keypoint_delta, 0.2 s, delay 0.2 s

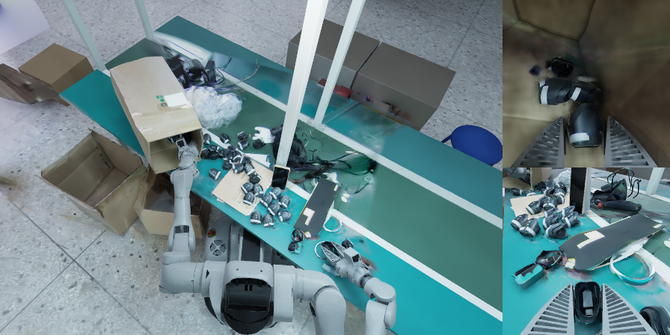R 363 1295 378, -36 61 71, 90 1 44, 39. L -334 1305 947, -21 55 81, 91 -19 37, 60. Camera 1347, 1 85 52, 100 -2 0

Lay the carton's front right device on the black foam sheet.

R498502499483499492516500508 L499499502492503495511499504
